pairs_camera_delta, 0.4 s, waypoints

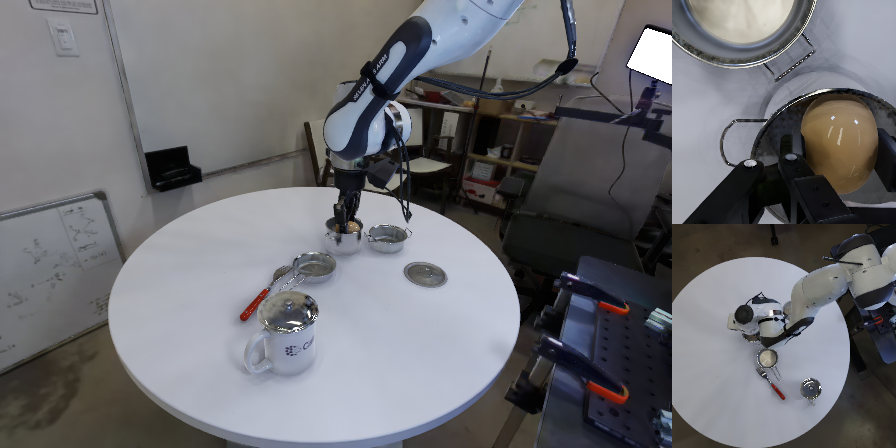R 26 13 846, -3 89 46, -37 41 -83, 45. Camera 463, 5 -88 -47

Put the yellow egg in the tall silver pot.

position x=-8 y=+11 z=+16 rotation rx=+1.0 ry=-0.7 rz=+0.3 grip=-41
